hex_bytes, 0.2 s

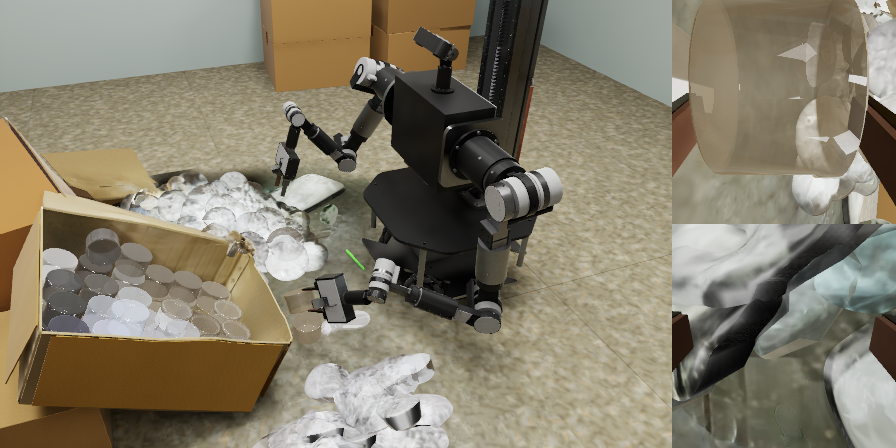R -218 1192 1990, -26 96 -9, -33 0 94, 74. L -84 1241 1394, -67 51 53, -27 -84 46, 61. Camera 1391, 0 56 83, 100 0 0

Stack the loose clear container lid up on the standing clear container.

8008008008008008000007FE7BB7FB6FF90068C54A
